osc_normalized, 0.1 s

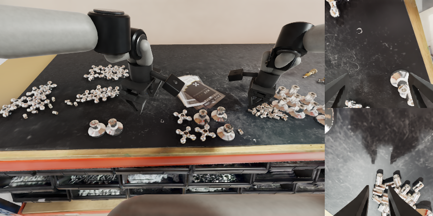R 480 -267 45, 0 0 -100, 88 -47 0, 24. L 412 108 113, 0 -1 -100, -90 43 0, 77. Base. Camera 68 58 439, 70 0 -71, 0 -100 0

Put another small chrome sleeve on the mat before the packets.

[0.008, -0.003, -0.007, -0.006, -0.007, 0.016, 0.45, 0.000, 0.000, 0.000, 0.000, 0.000, 0.000, -0.73, 0.000, 0.000, 0.000]
